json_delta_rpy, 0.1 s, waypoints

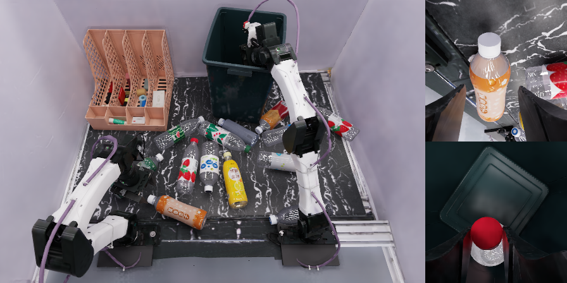R 574 -122 242, 69 31 -65, 40 -92 -1, 30. L 122 242 107, -1 0 -100, 93 -36 -1, 58. Camera -179 4 954, 51 1 -86, 0 -100 -2

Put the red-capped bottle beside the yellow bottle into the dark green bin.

{"right": {"position": {"x": 8.7, "y": 1.4, "z": -4.1}, "rotation": {"roll": 0.8, "pitch": -1.8, "yaw": -0.2}, "grip": 0.00}, "left": {"position": {"x": 0.5, "y": -0.1, "z": -0.3}, "rotation": {"roll": 0.1, "pitch": 0.2, "yaw": 0.0}}}
